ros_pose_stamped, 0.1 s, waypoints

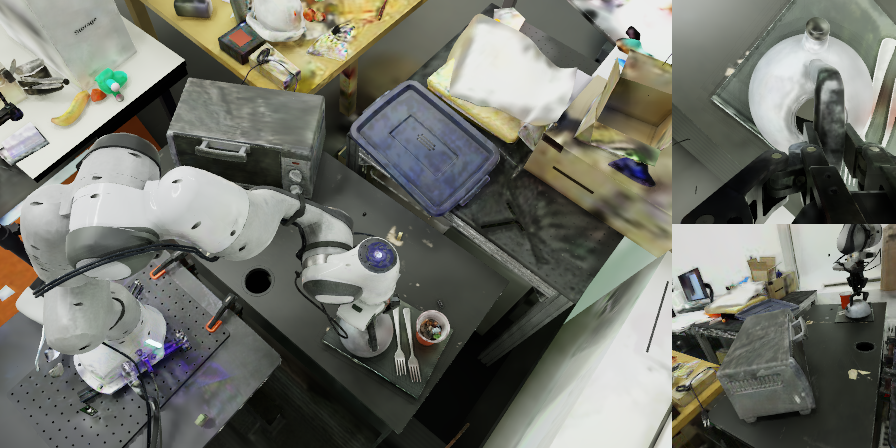R 373 -417 138, -1 -1 -100, 77 -64 0, 21. Camera 58 -586 1299, 35 29 -89, 64 -77 0
pose: {position: {x: 0.3729, y: -0.4175, z: 0.1379}, orientation: {x: 0.906, y: 0.423, z: -0.008, w: 0.004}}
gripper: {position: 0.0214}

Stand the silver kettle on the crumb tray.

pose: {position: {x: 0.3761, y: -0.4167, z: 0.1385}, orientation: {x: 0.906, y: 0.422, z: -0.002, w: 0.002}}
gripper: {position: 0.0004}
